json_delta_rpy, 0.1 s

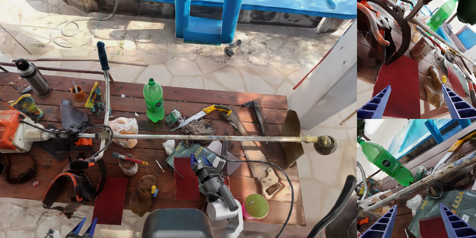R 459 -134 189, 93 25 -28, 3 -80 -60, 67. L 197 348 130, 92 -32 -23, -11 -76 64, 82. Camera 57 -19 1254, 49 -2 -87, -2 -100 1

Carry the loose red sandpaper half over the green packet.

{"right": {"position": {"x": -5.9, "y": 7.1, "z": -4.1}, "rotation": {"roll": 4.3, "pitch": 0.1, "yaw": -0.8}, "grip": 0.64}, "left": {"position": {"x": -3.3, "y": 2.9, "z": -8.2}, "rotation": {"roll": -3.3, "pitch": 0.9, "yaw": 0.6}, "grip": 0.79}}
